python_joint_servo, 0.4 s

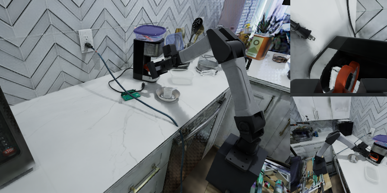R joints -16 128 89 5 -9 -96, 591 -180 85, 83 -6 -56, 56 -4 83, 17. Camera -4 574 488, 57 -63 -53, -72 -69 5
arm.servo_j([-0.271, 2.228, 1.545, 0.082, -0.165, -1.680])
arm.gripper.move(0.017)

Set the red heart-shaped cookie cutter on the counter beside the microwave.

arm.servo_j([-0.272, 2.168, 1.549, 0.006, -0.166, -1.679])
arm.gripper.move(0.000)
